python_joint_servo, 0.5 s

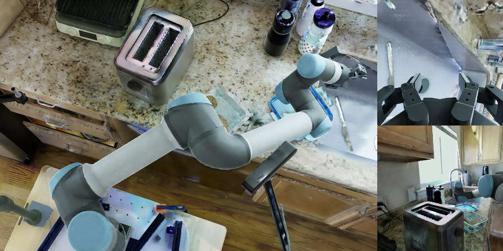R joints -224 -15 37 -159 -103 -78, 785 -650 53, 35 -66 -66, 32 -58 75, 60. Camera -42 -302 1508, 32 10 -94, 31 -95 0
arm.servo_j([-3.909, -0.269, 0.654, -2.779, -1.805, -1.367])
arm.gripper.move(0.060)

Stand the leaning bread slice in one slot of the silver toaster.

arm.servo_j([-3.907, -0.272, 0.651, -2.778, -1.806, -1.366])
